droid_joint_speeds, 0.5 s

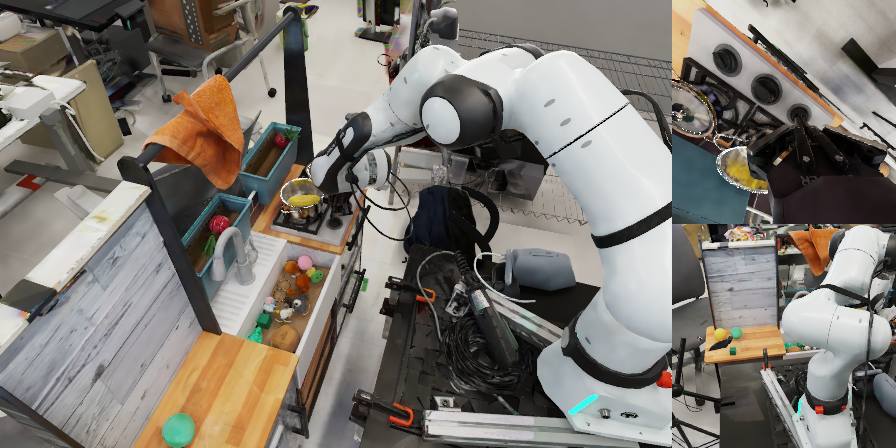R joints -29 61 -2 -90 22 159 -90, 596 -359 48, 18 0 -98, -65 75 -12, 6. Camera 279 460 926, 25 -65 -72, -93 -36 0

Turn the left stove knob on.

[-0.02, 0.00, 0.02, 0.00, -0.02, 0.01, 0.01, 0.76]
